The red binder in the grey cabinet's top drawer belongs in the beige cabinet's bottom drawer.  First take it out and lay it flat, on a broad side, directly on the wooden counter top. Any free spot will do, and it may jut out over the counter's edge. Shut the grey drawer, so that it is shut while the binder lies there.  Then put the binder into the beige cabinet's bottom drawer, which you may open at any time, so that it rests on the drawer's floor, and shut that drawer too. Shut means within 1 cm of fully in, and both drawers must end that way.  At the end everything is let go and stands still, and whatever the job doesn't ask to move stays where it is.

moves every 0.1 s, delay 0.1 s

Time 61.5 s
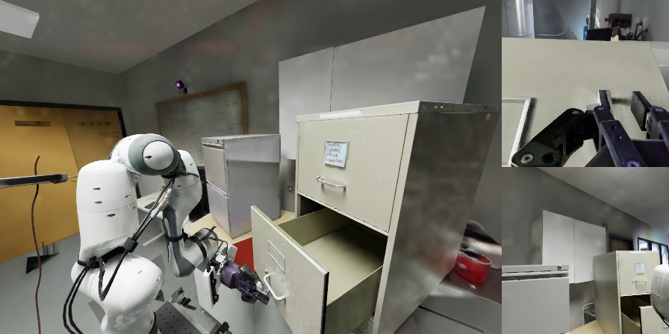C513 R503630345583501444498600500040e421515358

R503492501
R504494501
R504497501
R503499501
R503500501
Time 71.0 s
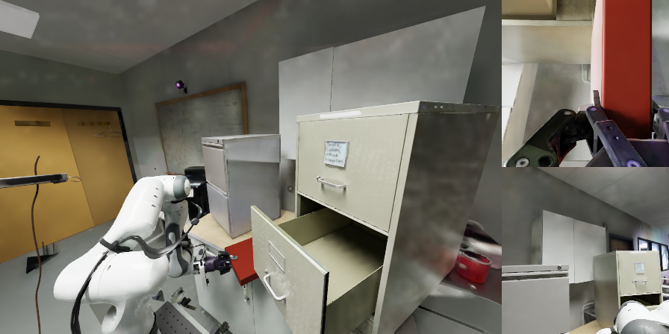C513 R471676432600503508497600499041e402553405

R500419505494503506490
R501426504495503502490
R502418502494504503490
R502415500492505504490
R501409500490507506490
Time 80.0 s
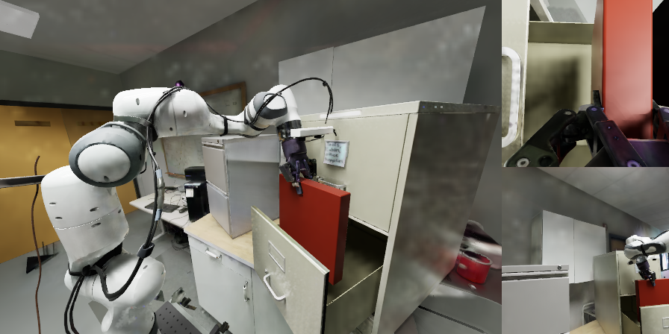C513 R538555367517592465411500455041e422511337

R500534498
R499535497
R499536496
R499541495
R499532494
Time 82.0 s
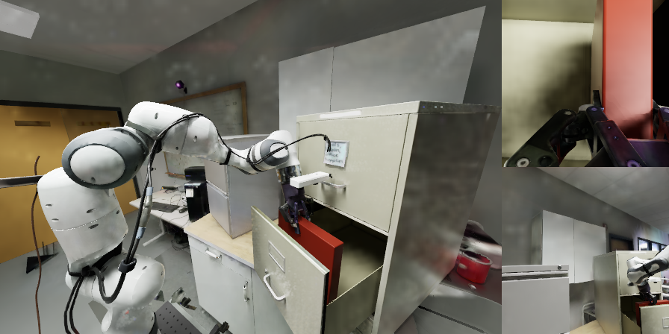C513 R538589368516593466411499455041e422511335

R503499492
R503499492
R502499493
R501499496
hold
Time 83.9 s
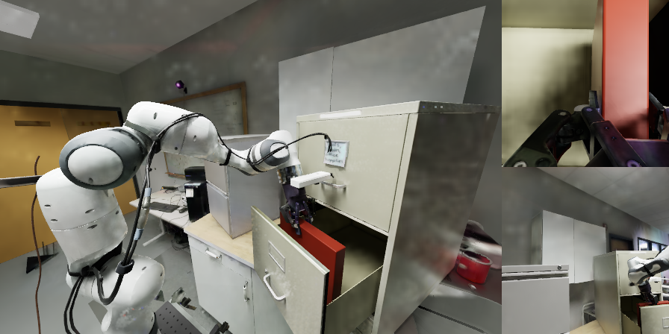C513 R539588366518592466410501456061e421511334

R499504499500501501506
R498505500
R498505500
R498505500
R499505500
R499504500
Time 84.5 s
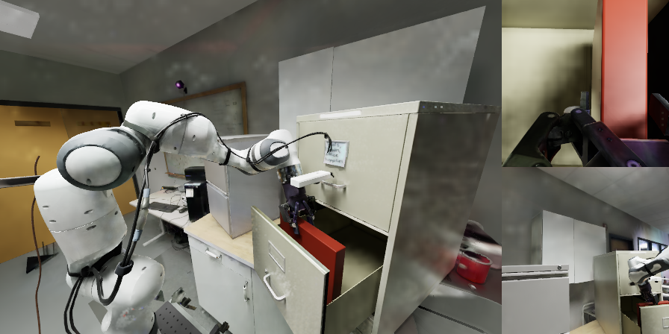C513 R538588366518592465410501456064e421511334

R500503501
R500501501
R497479501502502500500
R494456501503503500500
R487443492508507499460
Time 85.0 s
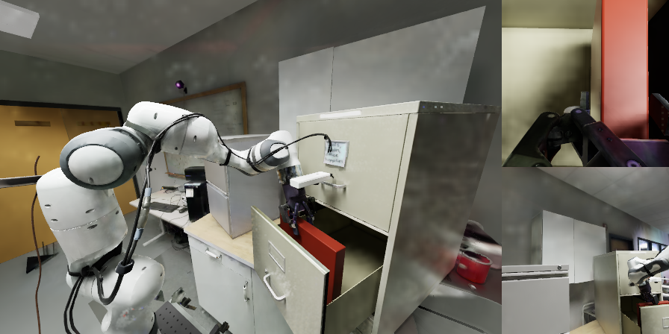C513 R538587366517592465410501457064e421511332

R481438483513511497460
R476451471517514496460
R473465462519516496460
R470479457520516496460
R467489457519516495470
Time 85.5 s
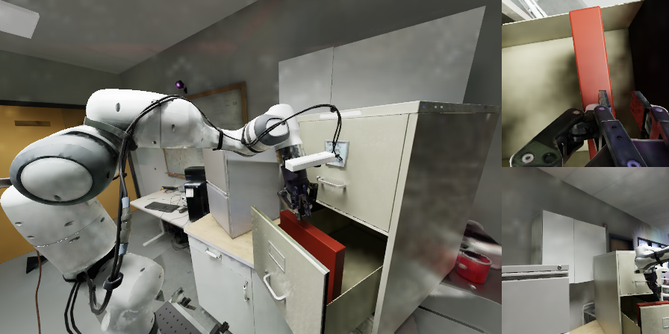C513 R533569355516597480403512479015e414512317

R472496471513511496480
R472499473512511495490
R472500473512512494500
R478501478510509495500
R477502474511510494500
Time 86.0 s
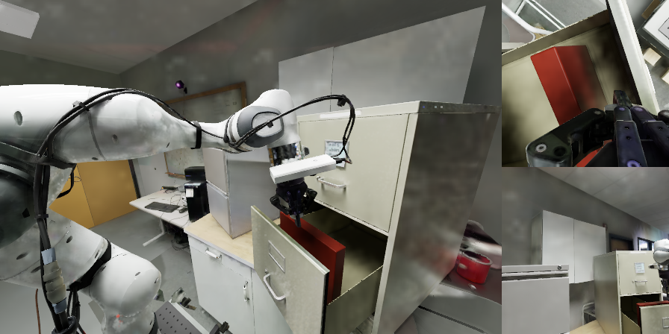C513 R525568344516598492401516497000e405516301

R476502471512512493500
R480503476510510493500
R479505474511511492500
R478507472513513492500
R480511470514516491500
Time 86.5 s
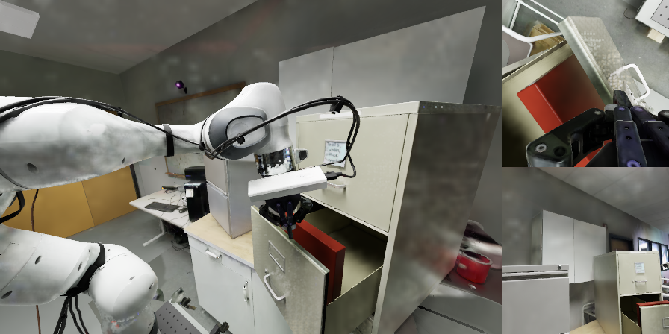C513 R517569332521598503404520518000e391524289

R482514470515517491500
R489521475516517490500
R495526480516517490500
R506536489514515491500
R514542497512513492500
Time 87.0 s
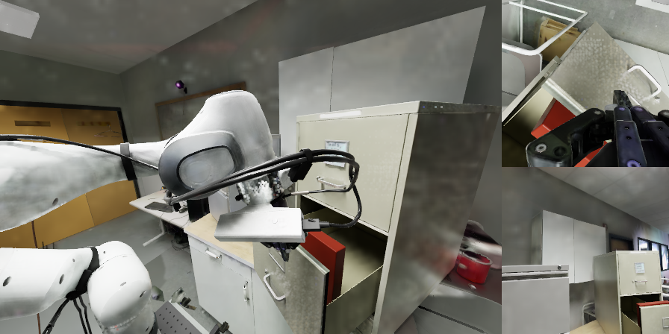C513 R514577322532594515413522545000e380532283

R517539502509509494500
R518527507506506495500
R518514508504504496500
R518505509503503496500
R519502509502503497500
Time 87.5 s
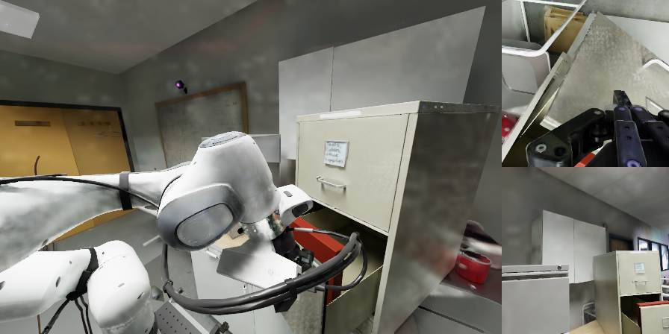C513 R519585323537591520418521554000e379534281

R519502509501502497500
R519502508501502498500
R521501508501502498500
R523500508502503498500
R529500510503504497500
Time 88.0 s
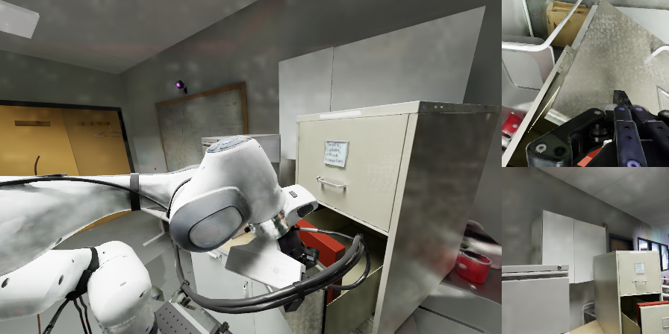C513 R523585326539590522421520558000e383532281

R535499513504505496500
R543498518506506495500
R549497521506507495500
R552497523506507495500
R554497523506507495500
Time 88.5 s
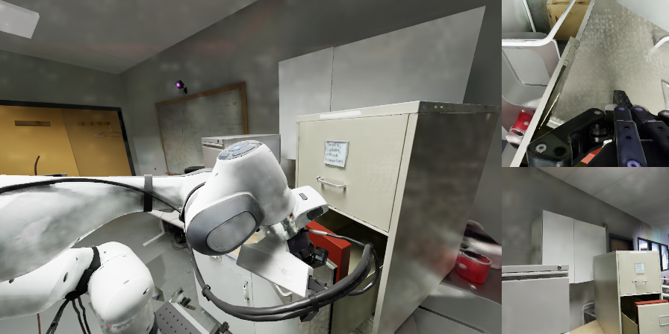C513 R531586330542587525427517566000e388530282

R554497523506508495500
R553496522506508495500
R552496521506508495500
R552496520506508495500
R552496520505508494500
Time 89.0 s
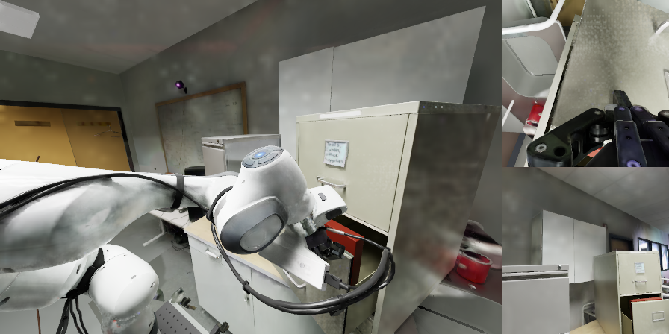C513 R545586337548583529435511575000e401525285

R552495520505508494500
R551495520505508494500
R551495519505508495500
R551494519505508495500
R551494519504508495500
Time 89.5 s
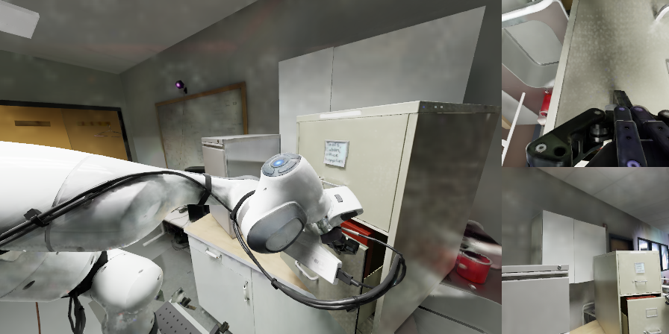C513 R557587343553579532442506581000e411522290

R550493519504509494500
R550493519504509494500
R547492518503508494500
R543492516503507494500
R537491514502506495500
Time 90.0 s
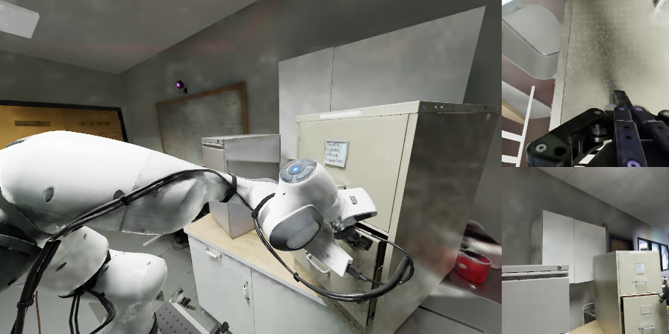C513 R571587349559574532452500588000e423520297

R532490512502505495500
R527490509501504496500
R524490508501503496500
R521490506500502496500
R518490505500502496500
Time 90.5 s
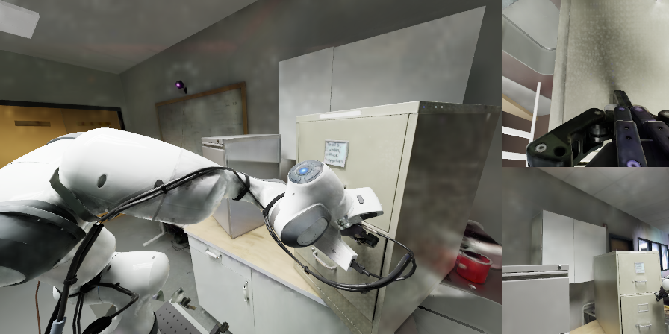C513 R576587352561573531456499590000e428520301

R515490504500501496500
R513490504500501496500
R512489503500500496500
R511489503499500496500
R503486499499500496500
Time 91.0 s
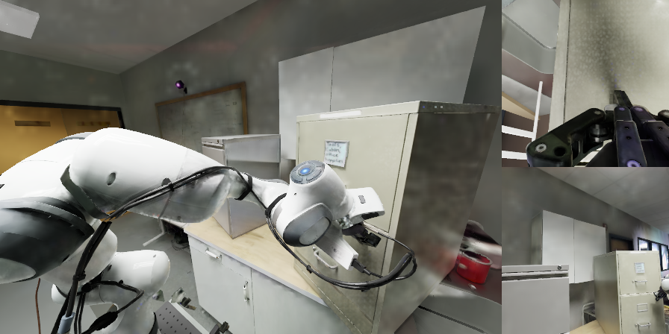C513 R577587352562572531457499590000e427519301

R494482495499500496500
R482476489499500496540
R469477485499499497540
R468487487499499499540
R463492487499498501540
R462494489500497501540
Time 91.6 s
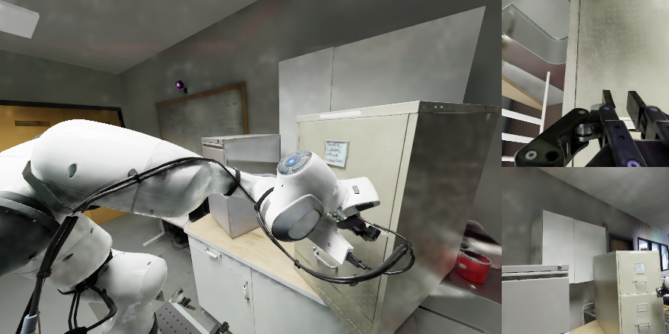C513 R572578347566570529459501591032e419518300

R462493490500497502540
R469495494500497501540
R471496495500497501537
R473498497499496502527
R474499497499497502518
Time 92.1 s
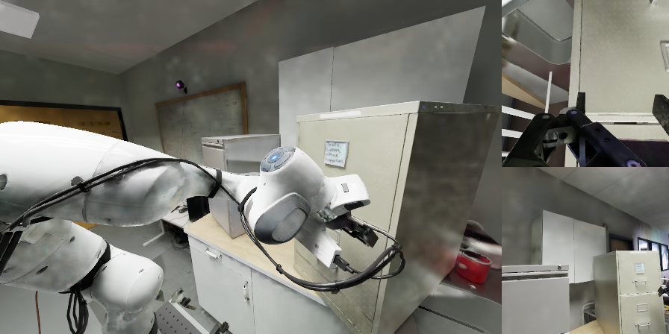C513 R563575343566569530459500591084e410519295

R476498497499497502508
R477499497499497502500
R478500497498497502500
R479500497498497502500
R480500497498498501500
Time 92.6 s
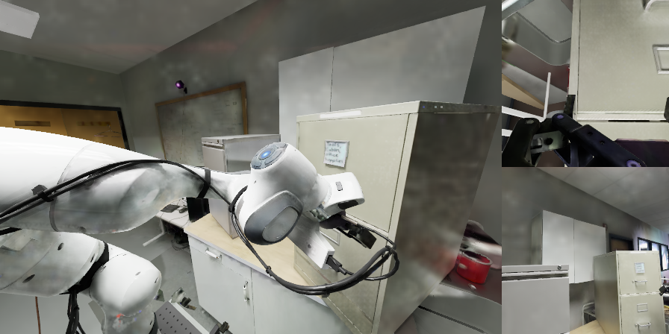C513 R560573341565569530458499591087e406520292

R481501498498498501500
R483502499498498501500
R486503500498498502500
R488504501498498502500
R489504501498498502500
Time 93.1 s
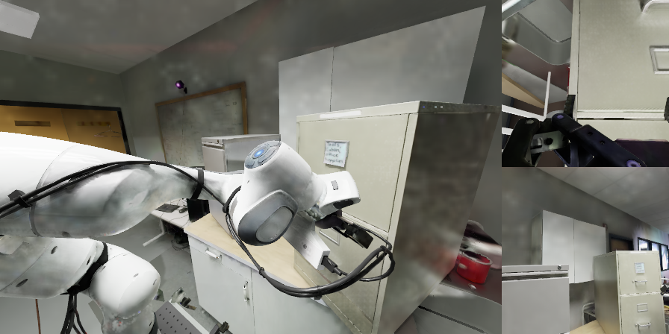C513 R558572341565569531458499591087e404521291

R489504501498498502500
R489504501498498502500
R490503500
R493502499
R496501499
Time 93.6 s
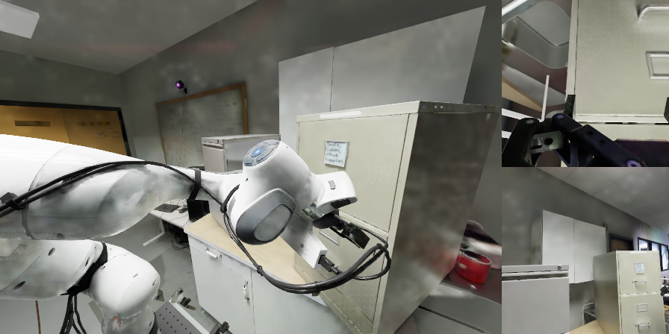C513 R555573341564571530457500590087e403522290

hold
hold
hold
hold
hold
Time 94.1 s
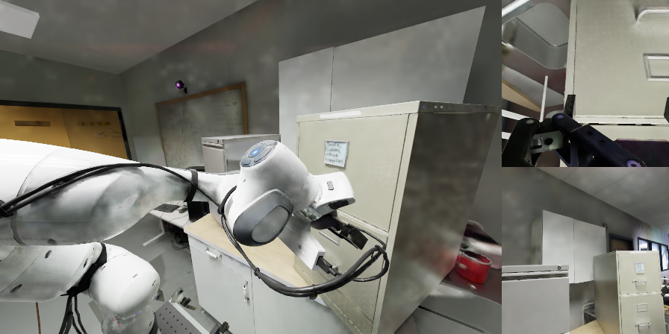C513 R555573341564571531457500590087e402522289

hold
hold
hold
hold
hold
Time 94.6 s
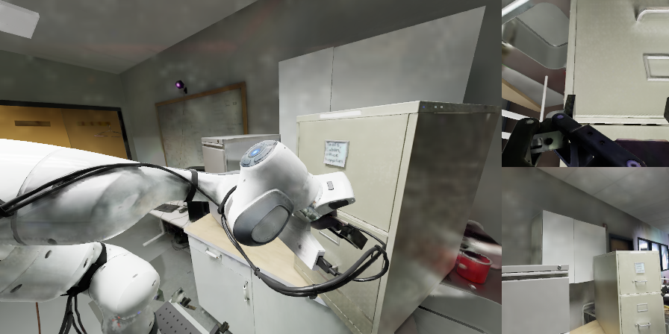C513 R555573341564571531457500590087e402522289

hold
hold
hold
hold
hold
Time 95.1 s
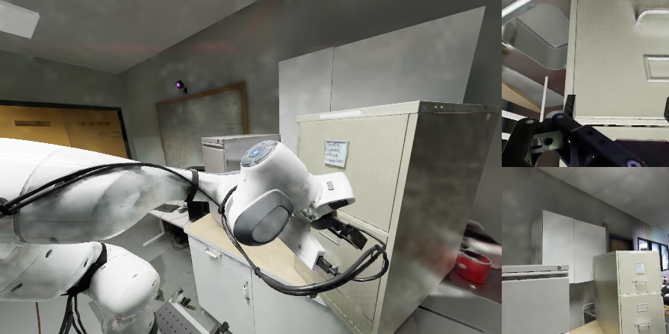C513 R555574341563571530457500590087e402522289

done
